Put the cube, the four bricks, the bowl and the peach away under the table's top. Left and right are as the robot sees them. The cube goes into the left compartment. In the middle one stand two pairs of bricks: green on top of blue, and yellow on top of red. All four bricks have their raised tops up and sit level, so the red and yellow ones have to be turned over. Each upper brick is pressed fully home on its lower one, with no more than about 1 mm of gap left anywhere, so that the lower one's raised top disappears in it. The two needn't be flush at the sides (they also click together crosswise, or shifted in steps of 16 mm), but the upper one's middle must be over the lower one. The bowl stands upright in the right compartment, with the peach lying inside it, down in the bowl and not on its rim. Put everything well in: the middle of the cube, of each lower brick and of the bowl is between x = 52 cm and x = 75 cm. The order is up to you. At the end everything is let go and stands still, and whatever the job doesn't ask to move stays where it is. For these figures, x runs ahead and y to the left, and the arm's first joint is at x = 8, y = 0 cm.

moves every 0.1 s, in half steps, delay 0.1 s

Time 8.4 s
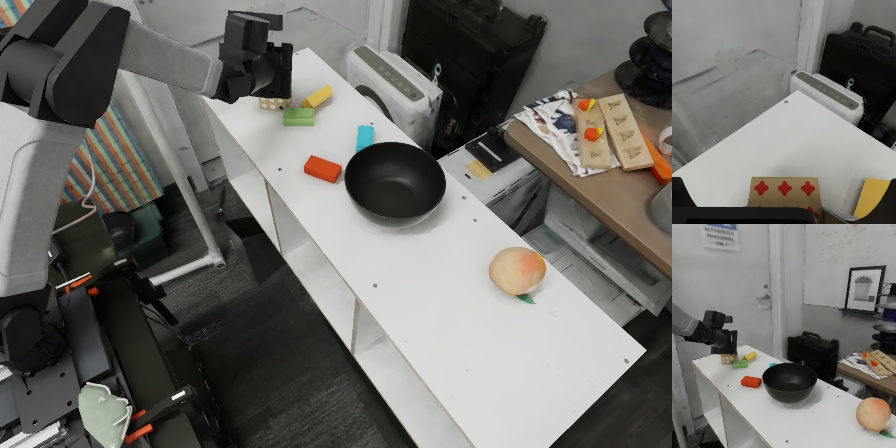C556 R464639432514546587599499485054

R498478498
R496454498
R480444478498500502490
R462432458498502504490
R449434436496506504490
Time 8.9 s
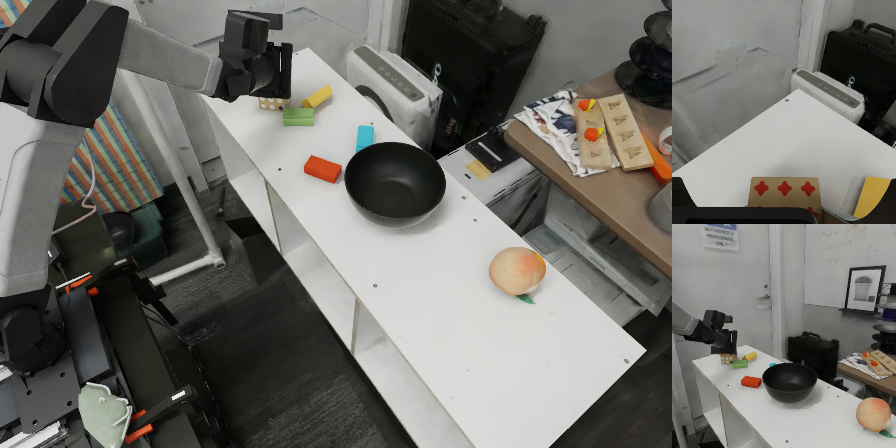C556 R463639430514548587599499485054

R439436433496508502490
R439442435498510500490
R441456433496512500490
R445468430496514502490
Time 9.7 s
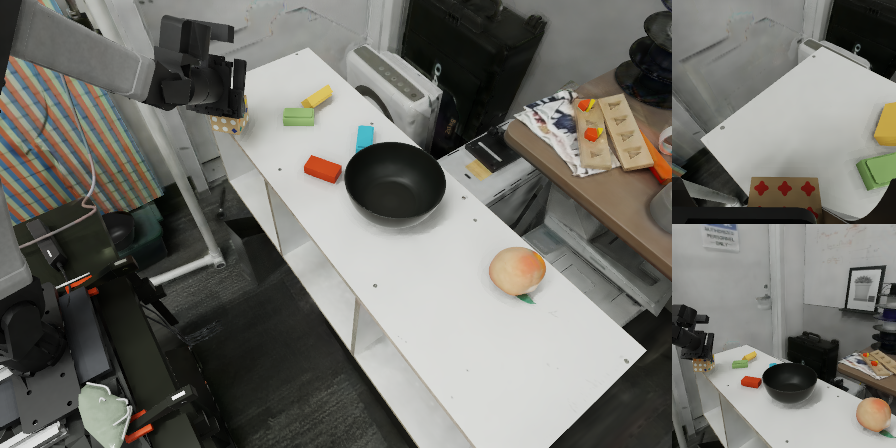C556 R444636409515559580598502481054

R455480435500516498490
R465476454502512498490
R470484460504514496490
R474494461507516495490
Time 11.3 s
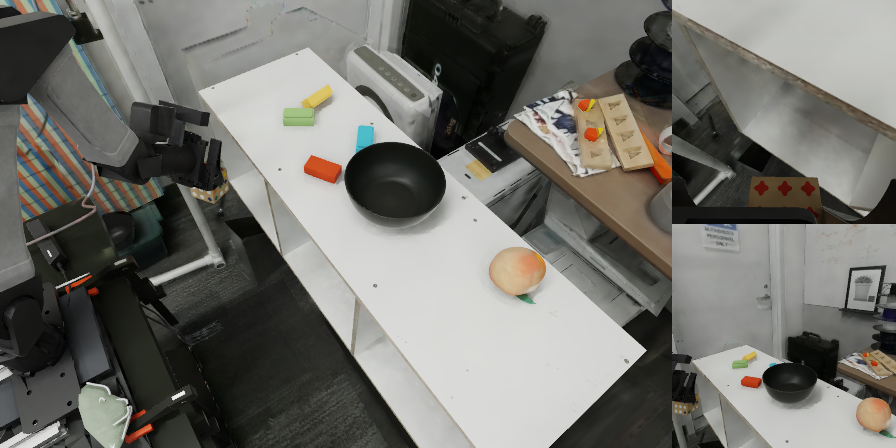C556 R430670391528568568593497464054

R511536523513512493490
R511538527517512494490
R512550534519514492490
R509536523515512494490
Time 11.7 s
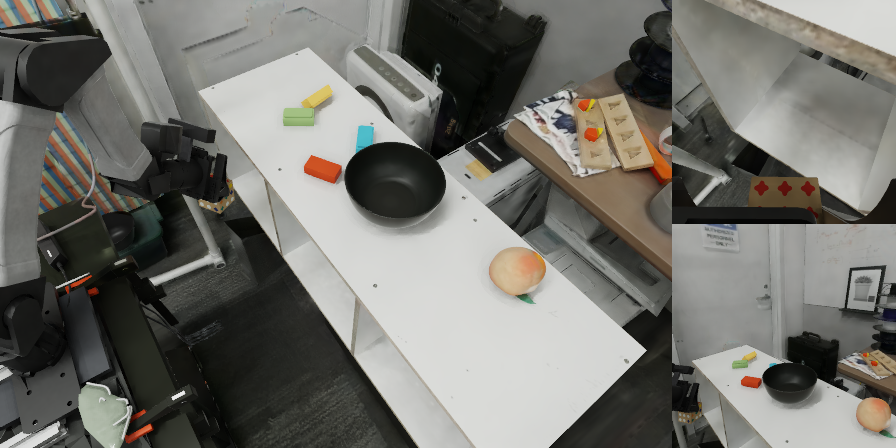C556 R431681393531566568592496461054

R510538519515512494490
R511538525517514494490
R513550532521514492490
R510536519515512494490
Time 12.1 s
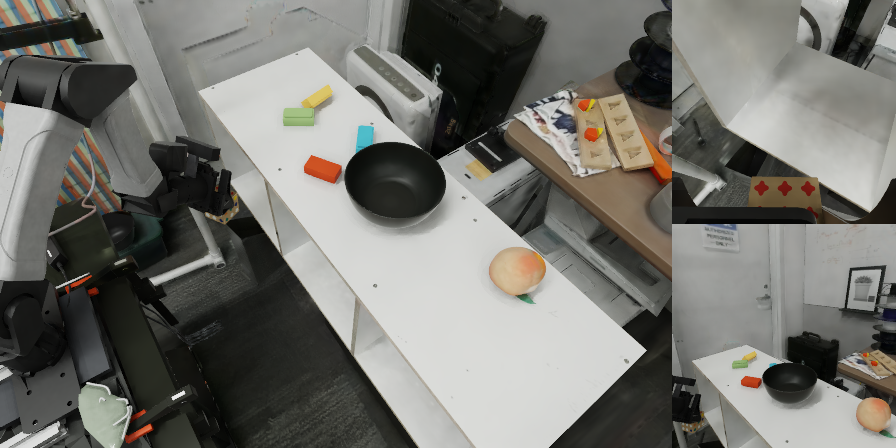C556 R431694394535564568590496457054

R522534521515514494490
R539532530519516494490
R547534544523516494490
R562526543519516494490
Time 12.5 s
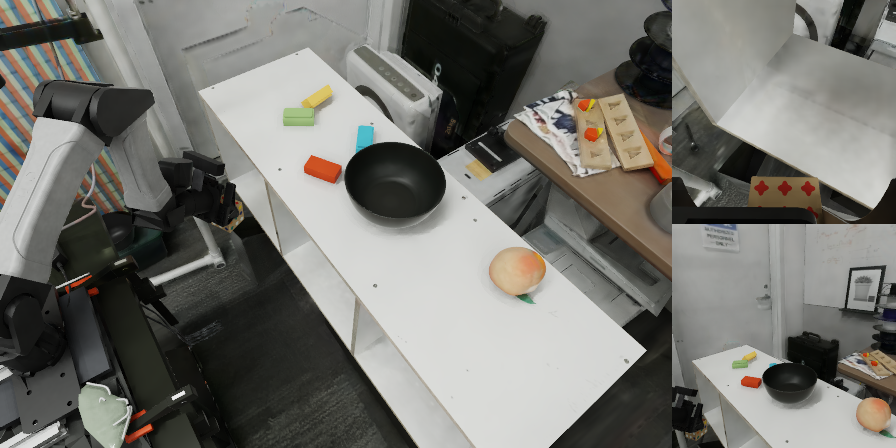C556 R432705397538560570589496454054

R578514541517518494490
R587502548517516494490
R589492550517514494490
R585494546513512493490
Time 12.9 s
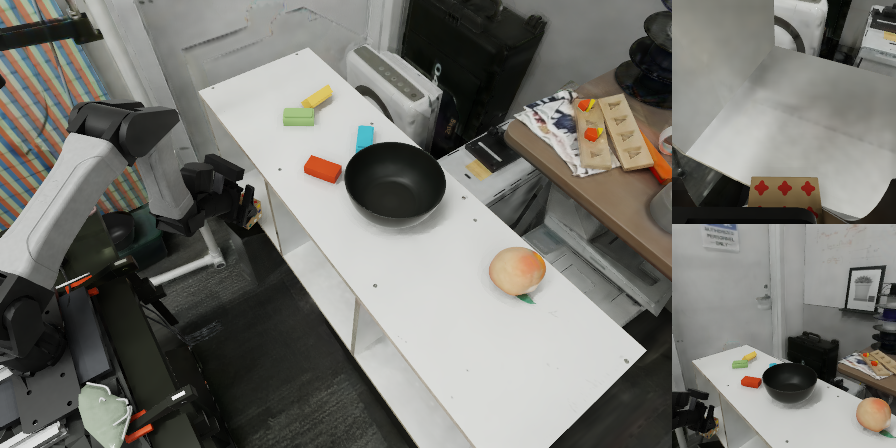C556 R445708404546553571585499447054

R574500536509510495490
R546504519502504496490
R535512512498502498490
R529518507496502498490
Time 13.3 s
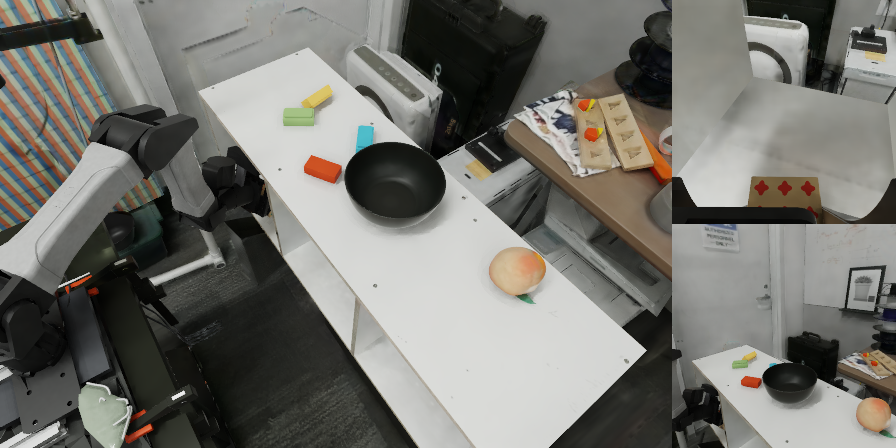C556 R455707411551547572581501442054

R531520512498502498490
R529516507
R524516505
R518516502
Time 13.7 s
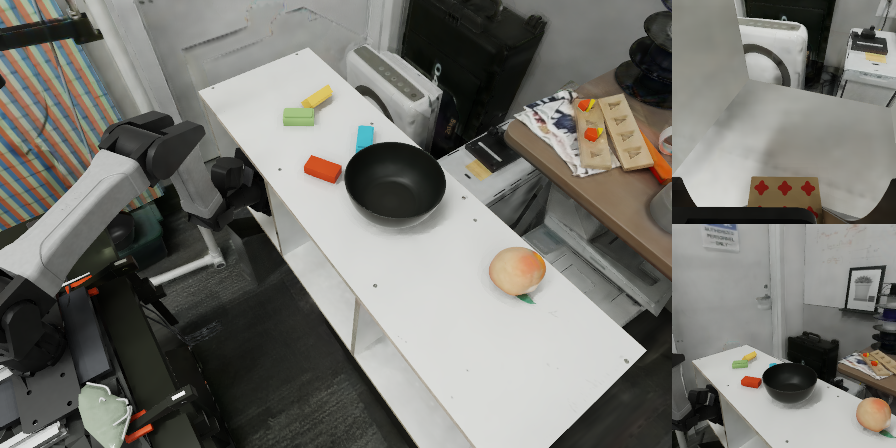C556 R458710413551546573581501442054

R514518502496502500490
R508514499
R508516497
R510516499
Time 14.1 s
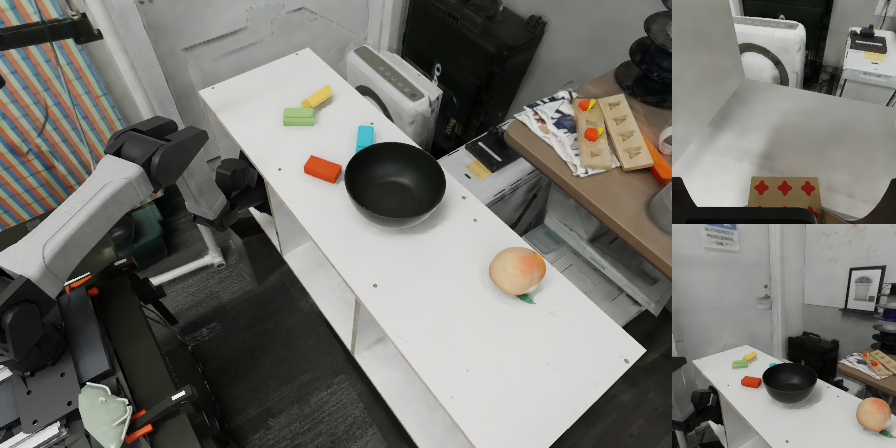C556 R460713414552546572581501441054

R510516501
R510512499
R508506497
R509504495
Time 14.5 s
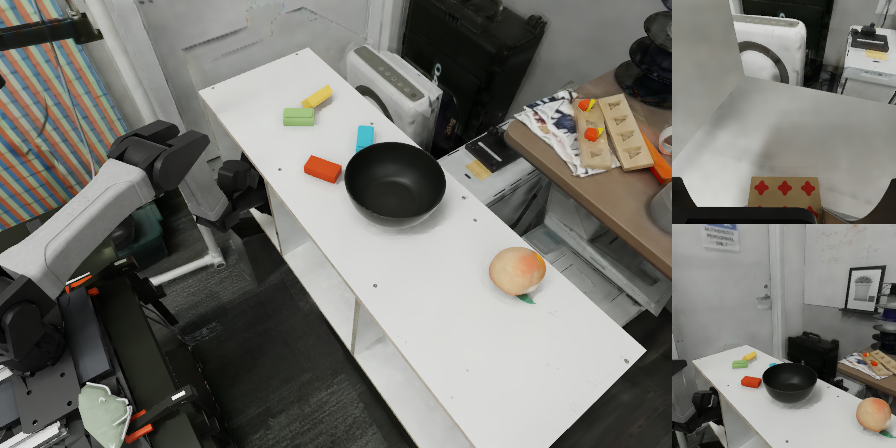C556 R460715415552546572581501441054

R507504493
R507504493
R505504492
R505504492
R503504494
R503504494
R503504494
R503504494
R501504494
R500504496
R500504496
R500504496
R500504496
R500504496
R500504496
R500504496
R500504496
R498504496498500500521
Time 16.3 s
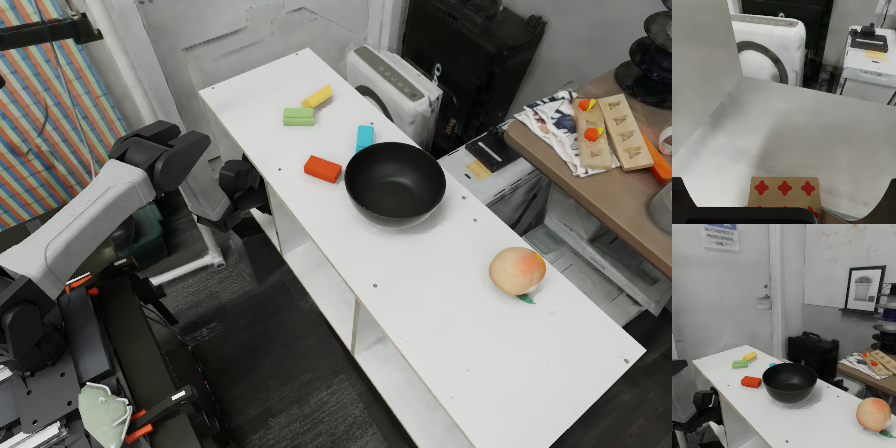C556 R461715415552546572581501441054

R498502496498500500521
R500502496498500500520
R498494504
R497488512506498497500
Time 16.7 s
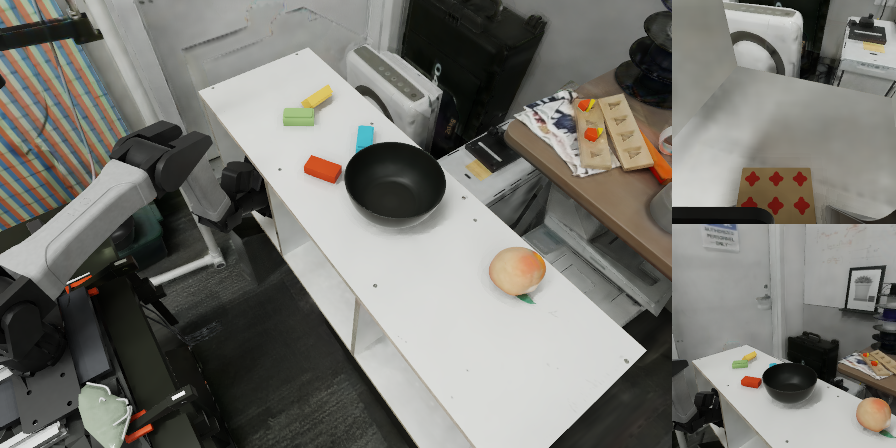C556 R462717413552550570580499441075

R494486513508498497500
R496486514508498497500
R499486512508500497500
R501488510506500497500
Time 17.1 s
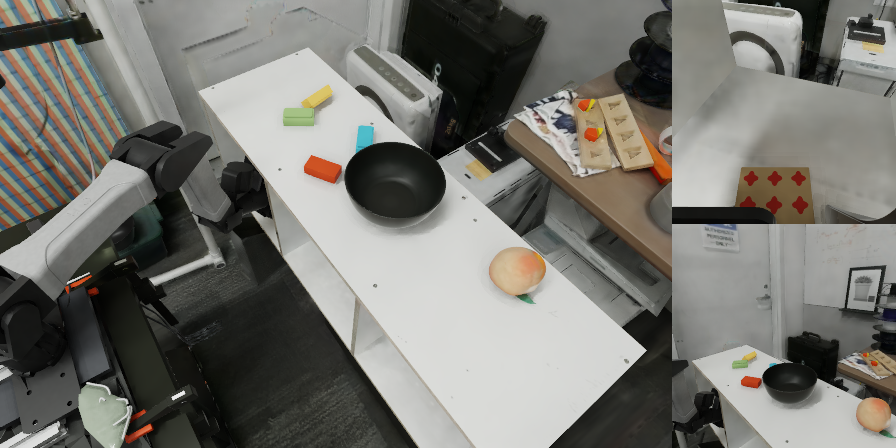C556 R462716413552549570581499441074

R487478494
R472468479
R456460461500498500500
R455438471506496499500
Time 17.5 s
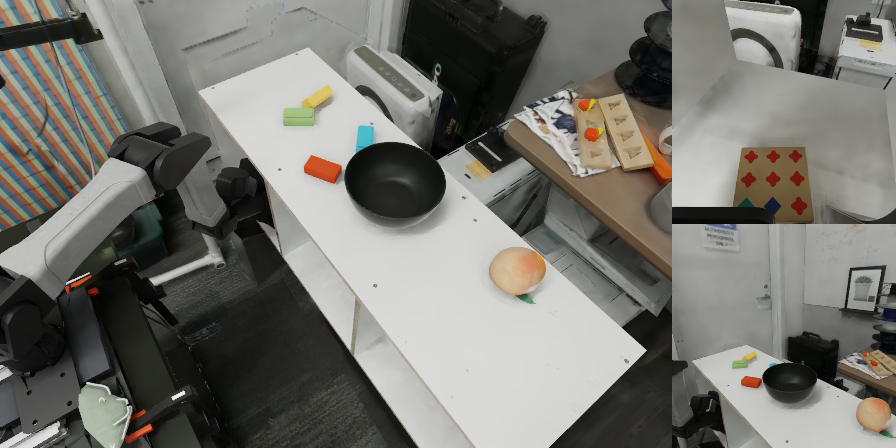C556 R458718407552551569581498441074

R472422499514498498500
R471428509517496496500
R463442506514494498500
R454458495510494499500
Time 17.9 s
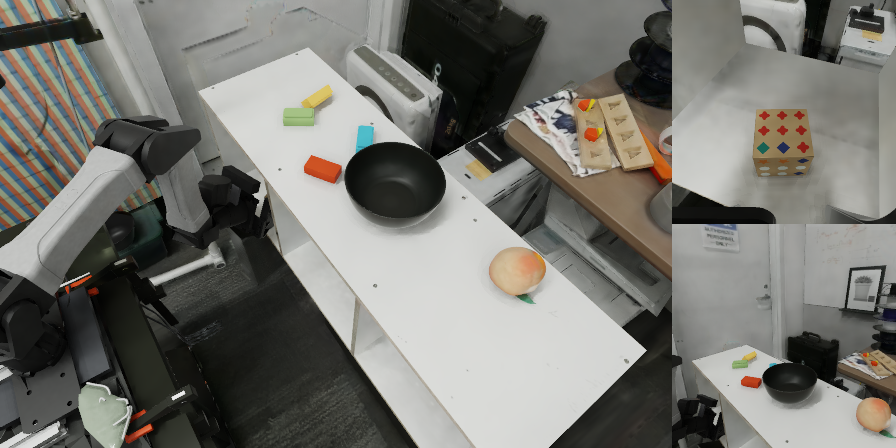C556 R450714398550553569582497443074

R447448484504490502500
R447428484502486504500
R455382493504484504500
R463348510508480503500
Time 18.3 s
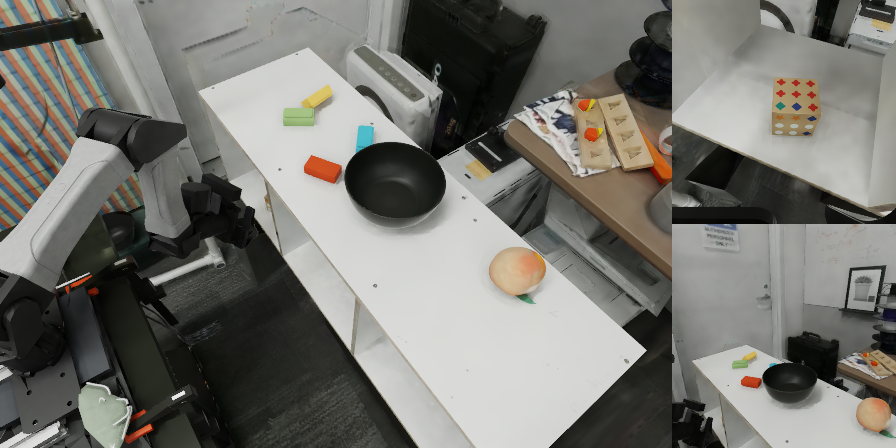C556 R439709387544560567586495449074

R471330521510478503500
R476330519508476503500
R477342509502474504500
R475358493495472508500
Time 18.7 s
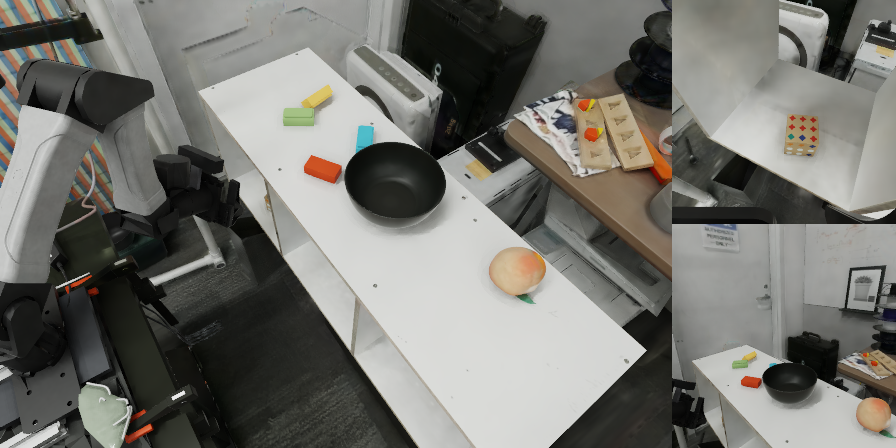C556 R436684388539556573589497455074

R475368489491472509500
R480374484489472509500
R485378488487474509500
R487382490487472509500
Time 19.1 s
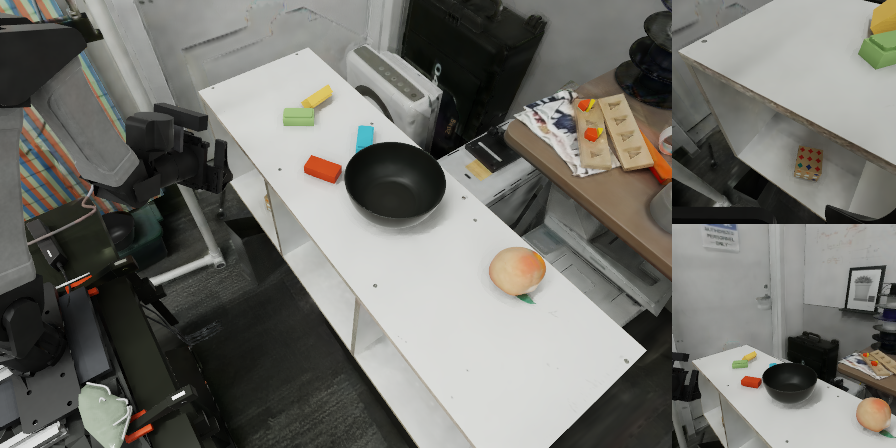C556 R435655390529553580594499467074

R501400506487472509500
R515412526489472509500
R534442538489474507500
R540466535491474507500
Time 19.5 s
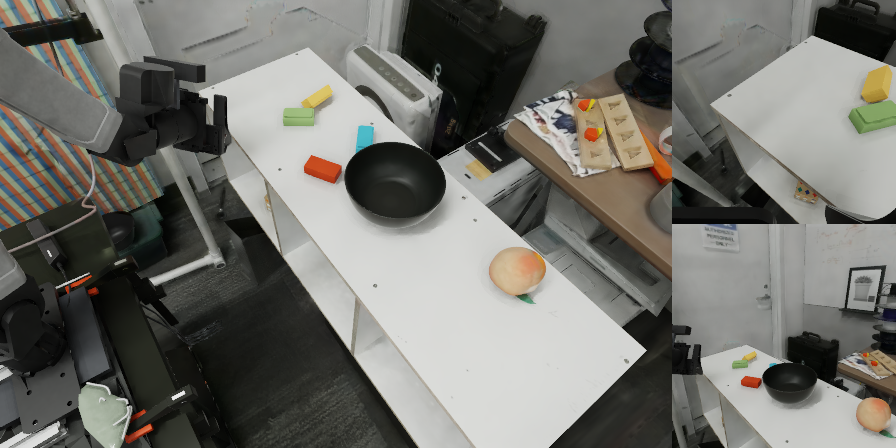C556 R440637396520551583597499477074

R545482531493476507500
R526502517491480507500
R531516512491480507500
R541518511493478507500
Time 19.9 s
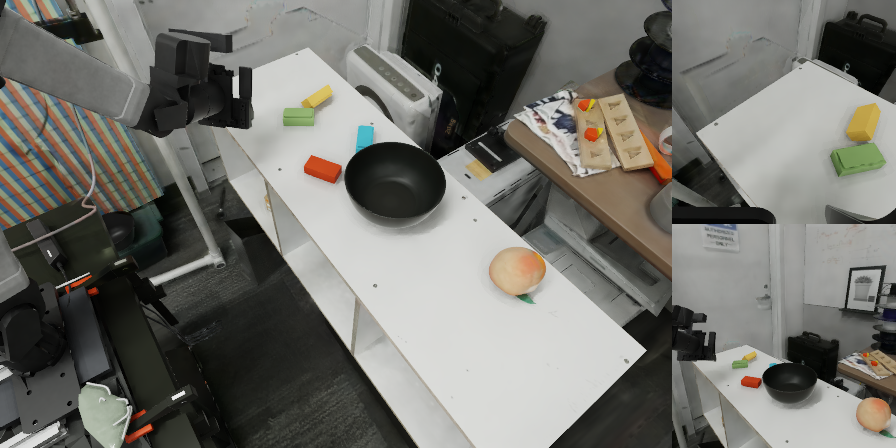C556 R449632401516550585598499482074

R558510521497478506500
R551504514500482504500
R551502512502482502500
R549506512504480502500
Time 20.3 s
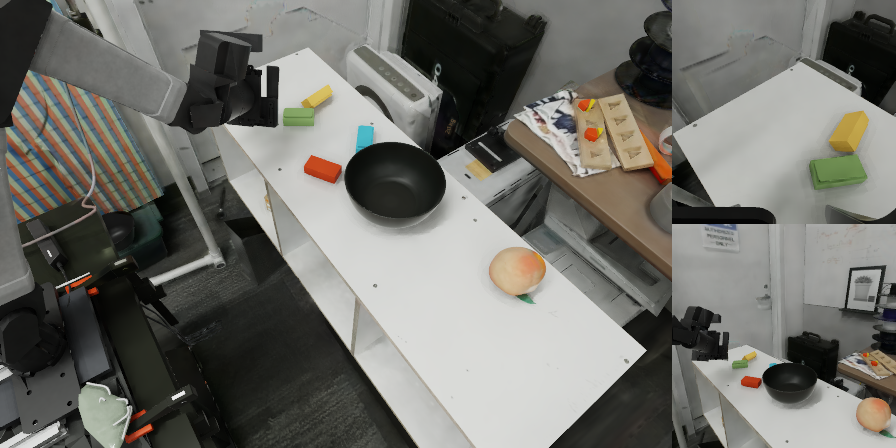C556 R461633404511550586599499488074

R553510514504478502500
R540510506502482504500
R534510502500484504500
R524508503500486504500
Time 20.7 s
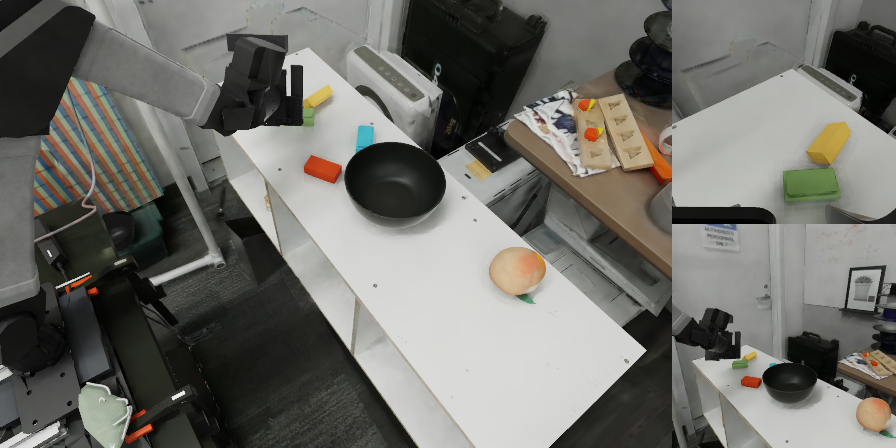C556 R470634406506547588600498494074

R524508505500486504500
R518508504500488504500
R516510500499490506500
R512508497497492506500
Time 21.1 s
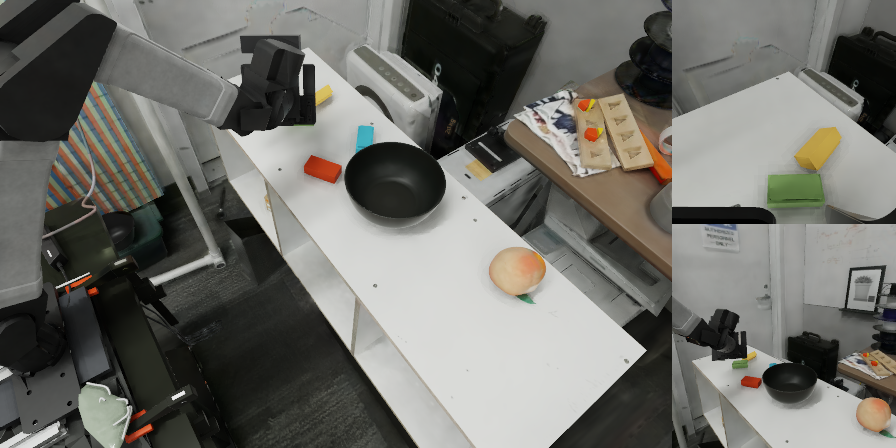C556 R474635407503546589600497498074

R510508499497494506500
R510508499497494506500
R512508499497494506500
R512508497497496506500
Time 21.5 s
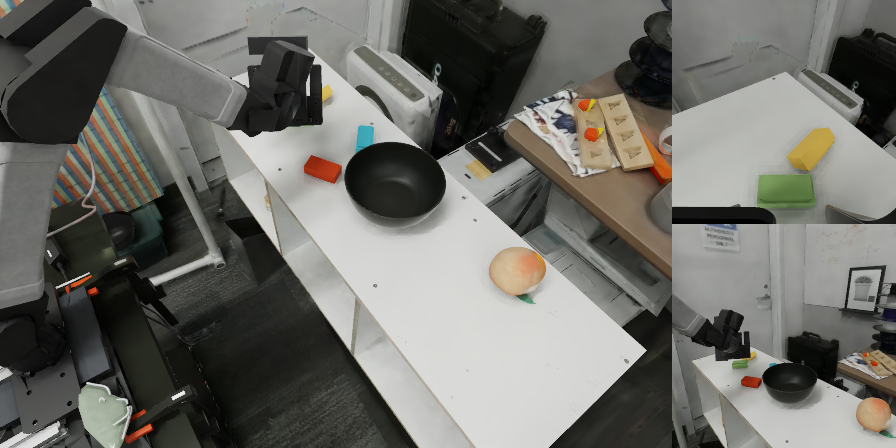C556 R477635407502545589600496499074

R508508497497496506500
R502508498497496506500
R498506500497496506500
R496506500497496508500
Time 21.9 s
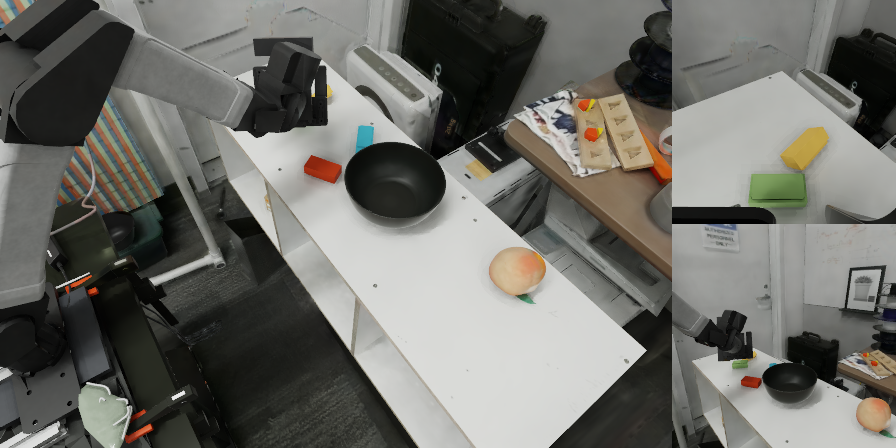C556 R479635407502545589600496500074

R496504498497496508500
R496504500497496506500
R496504498497498506500
R496506496
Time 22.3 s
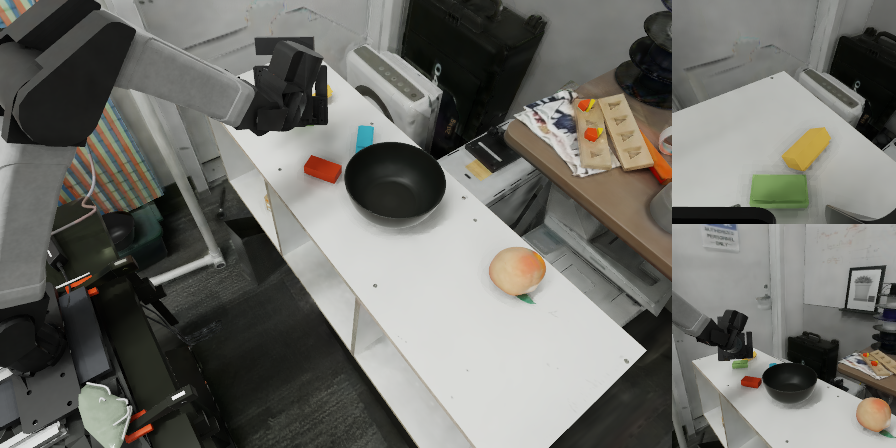C556 R479635407500546589600498501074

R498506498
hold
hold
R502496500
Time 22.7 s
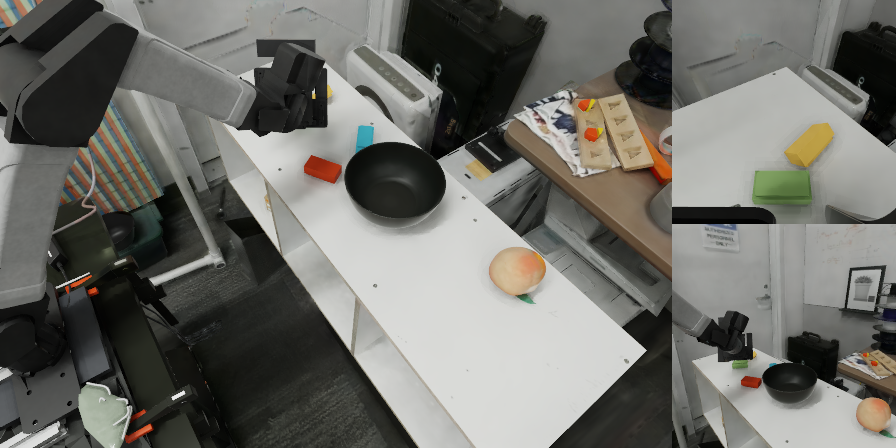C556 R478636407499547588600500501074

R502494502
R502496500
R498504516
R495514530502498498500
R494518534
R493522529
R491516525
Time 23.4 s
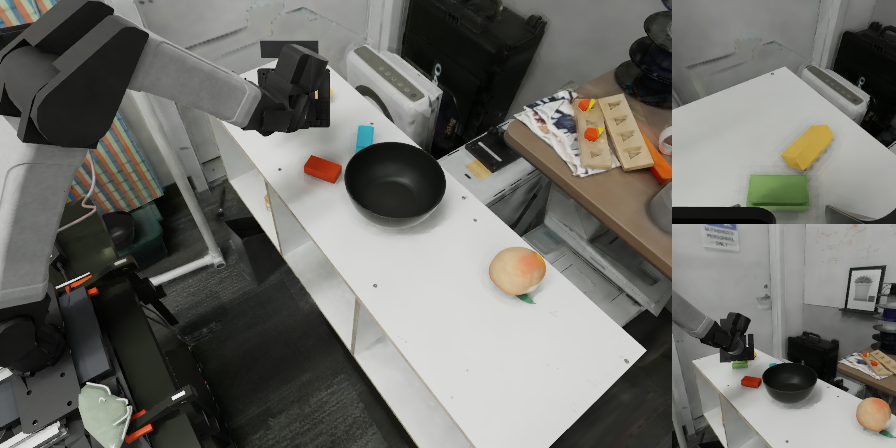C556 R479639409498547588600500502074

R497506524
R504500523505504494500
R506498523507504495500
R506502523505504494500
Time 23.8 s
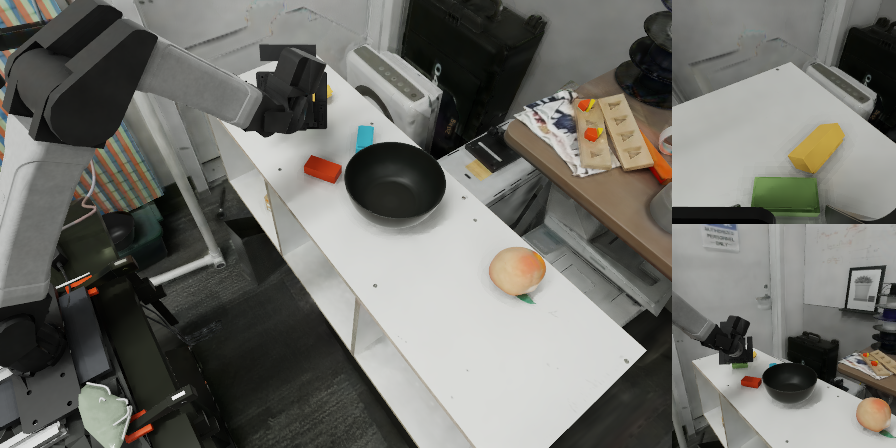C556 R477641411497547588600500503074

R504506523504504496500
R504506523502504496500
R502506522502504496500
R502504522502504496500
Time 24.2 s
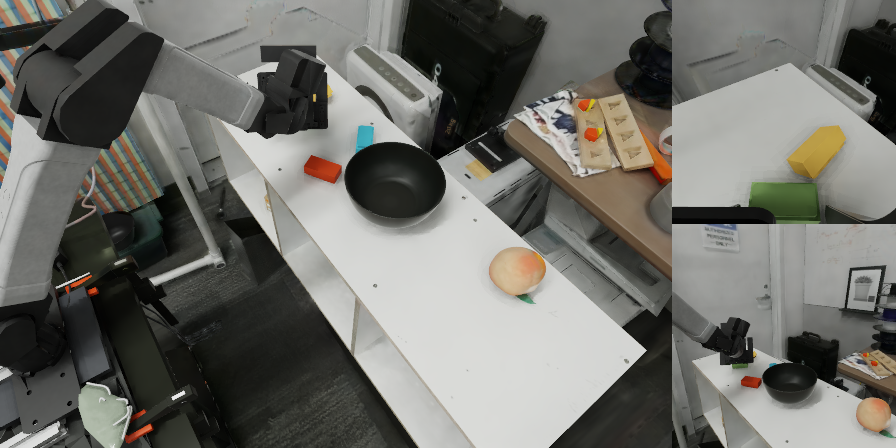C556 R478643413497547588600500503074

R502504520504504496500
R502506520504504496500
R504506521502504496500
R504504519
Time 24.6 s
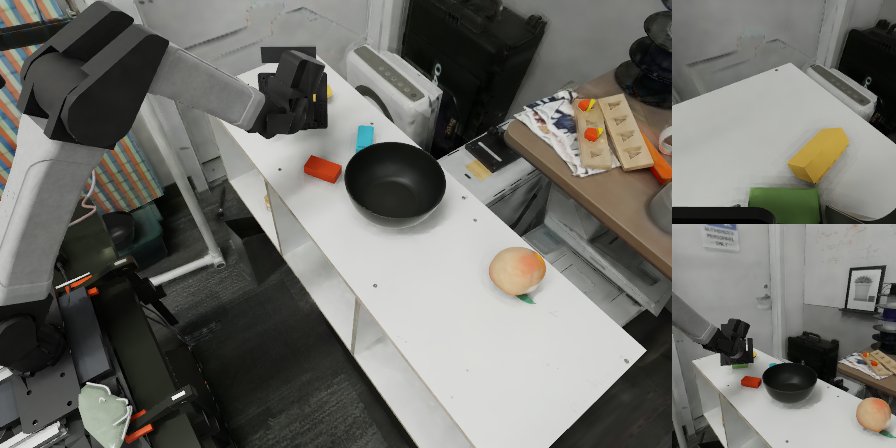C556 R477644414497547588600500503074

R502498516
R501496512
R501498510
R501498508
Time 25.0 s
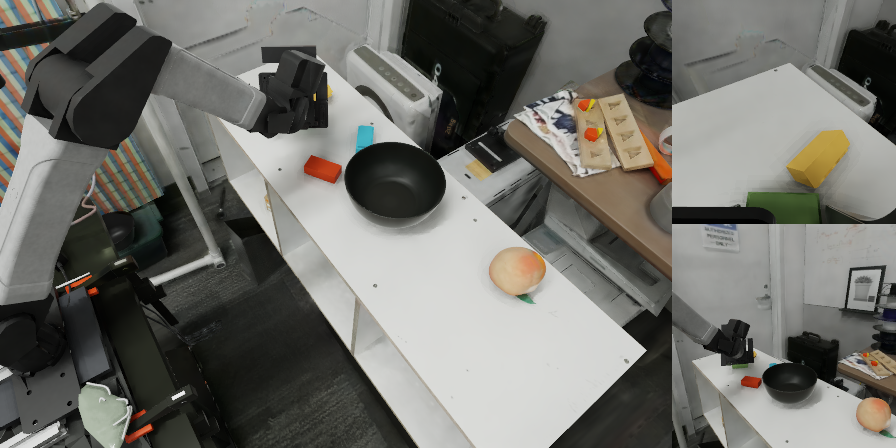C556 R478644415498547588600499503074

R501498508
R501498508
R501498506
hold
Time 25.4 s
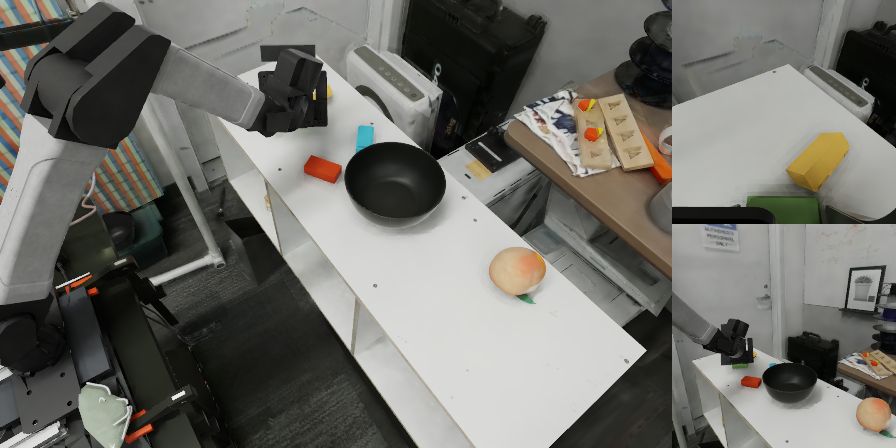C556 R478644416499546589600498502074

hold
hold
hold
hold
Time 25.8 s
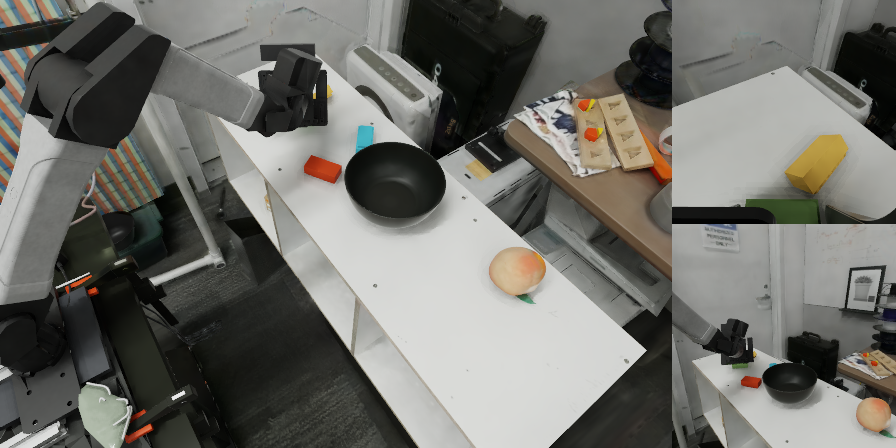C556 R478644417500546589600498501074

R500502500500500500460
R500502498500500500460
R500502498500500500460
R498502498500500502460
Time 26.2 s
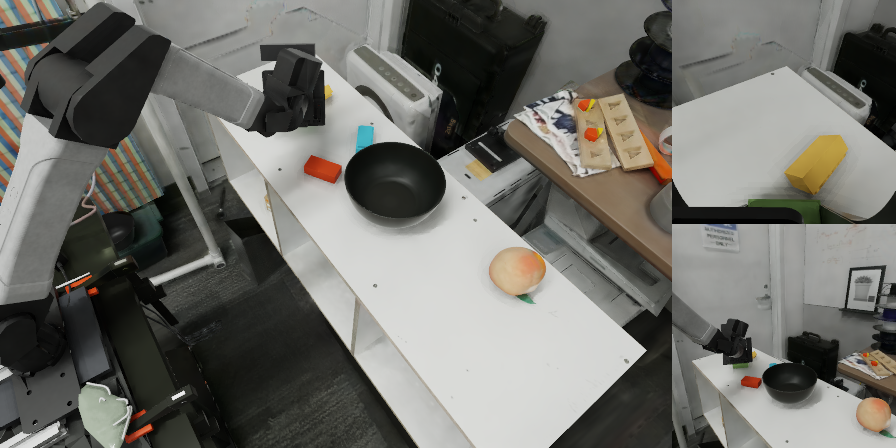C556 R478644417500546589600498501061

R498502498500500502460
R498502498500500502460
R498486498
R498472498
R498456498
R498442498
R505430492500504500490
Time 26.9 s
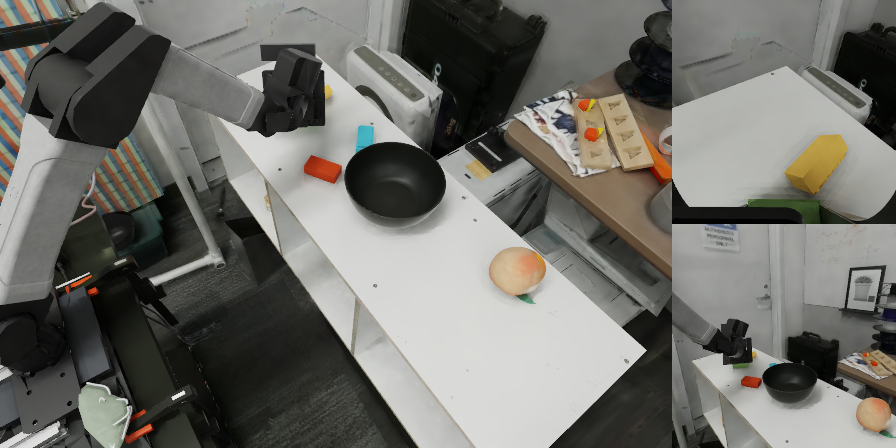C556 R478644417500546589600498501061

R511418487502510500490
R518408486504524498490
R522408484504534498490
R525418477504546498490
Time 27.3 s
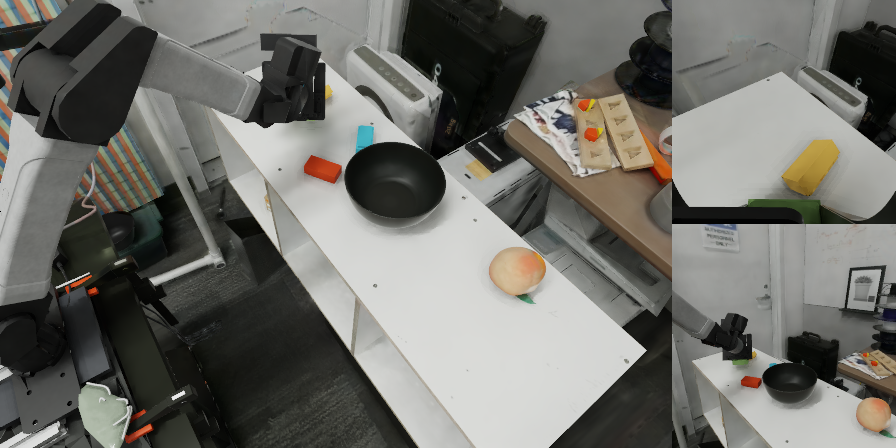C556 R479638416504547588600499496061

R531430473504554498490
R533436472504558498490
R535434474504560498490
R539428474506560497490
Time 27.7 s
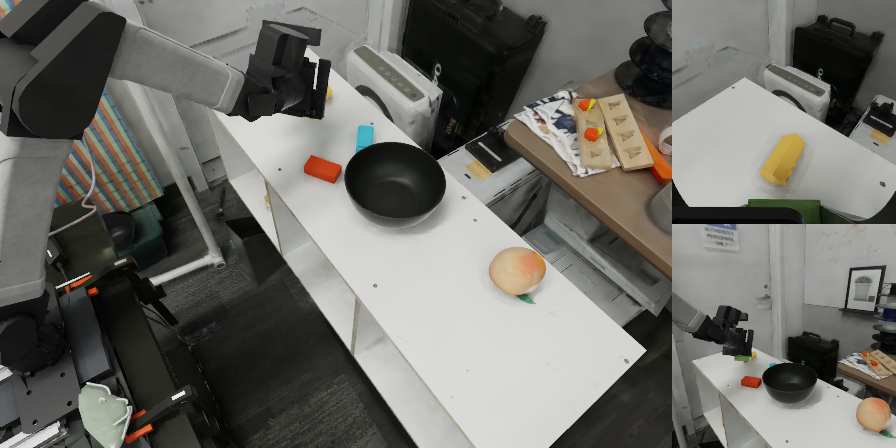C556 R483633411528549583595500468061

R541424472508562497490
R542426468508562497490
R542430464508562497490
R540440462506562499490
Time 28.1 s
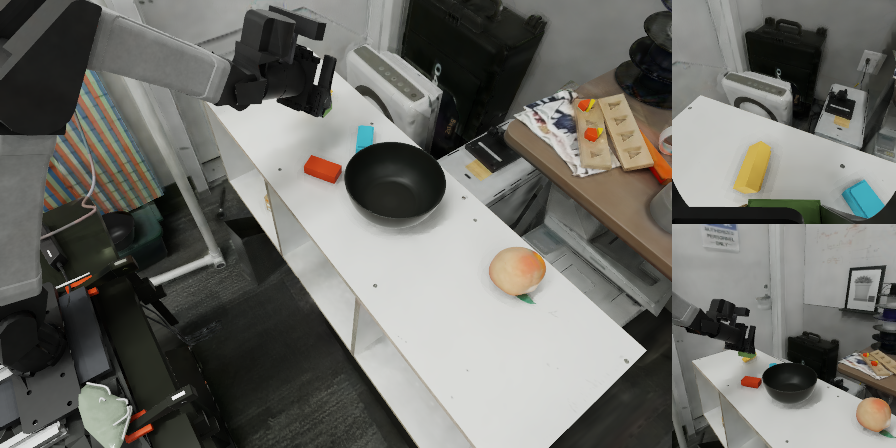C556 R489627408550547572582500443060

R541446460504562498490
R543452460504564500490
R546450463504564498490
R548460465504564498490
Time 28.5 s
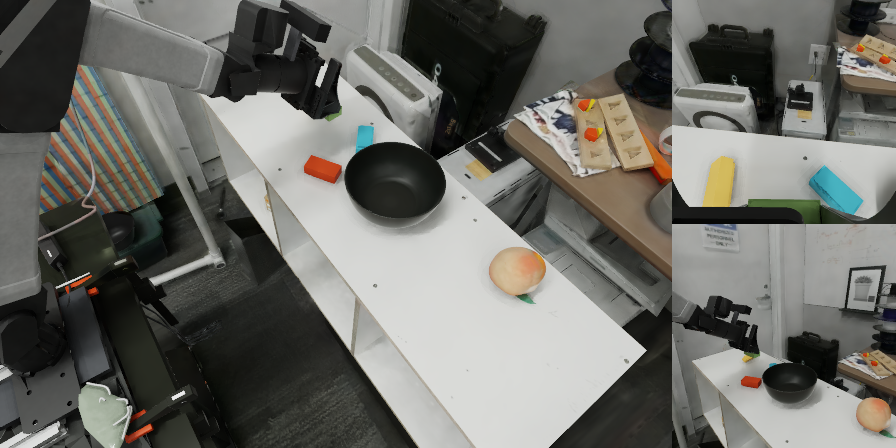C556 R495624404570546555562500421060

R546480463502562500490
R540510462500562504490
R535536460495562508490
R529550459493562509490
